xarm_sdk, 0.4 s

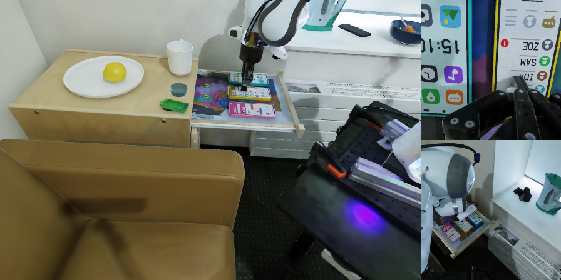R 541 -8 -11, 0 1 -100, -69 73 1, 0. Camera 99 624 490, 47 -51 -72, -69 -72 6
arm.set_servo_cartesian([540.7, -7.7, -10.9, 179.4, 0.4, -136.5])
arm.set_gripper_position(0)

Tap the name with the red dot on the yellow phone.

arm.set_servo_cartesian([527.2, -17.9, 17.5, 179.2, -0.5, -137.8])
